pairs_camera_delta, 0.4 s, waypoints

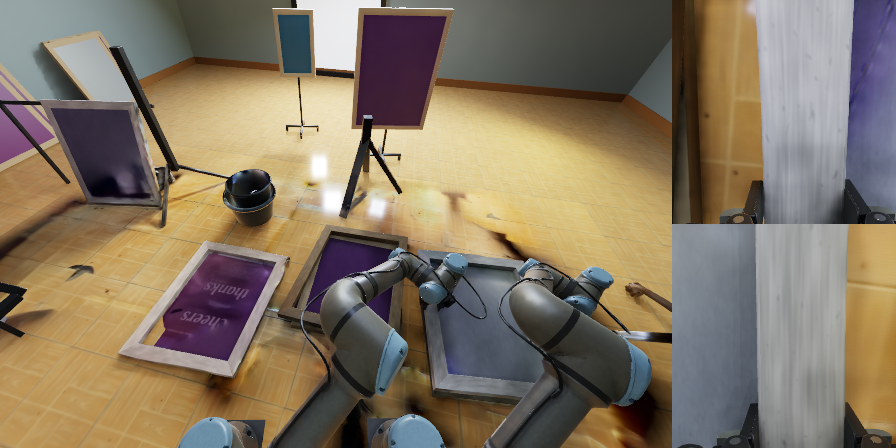R 856 394 1088, -2 70 71, 100 7 -4, 51. L 400 352 1110, -1 70 71, 99 9 -7, 51. Camera 1145, 2 -70 -71

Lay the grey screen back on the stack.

R: position x=-151 y=-45 z=+27 rotation rx=-0.2 ry=+1.4 rz=+1.0 grip=-40 | L: position x=-150 y=-55 z=+40 rotation rx=+0.1 ry=+1.1 rz=+1.3 grip=-41
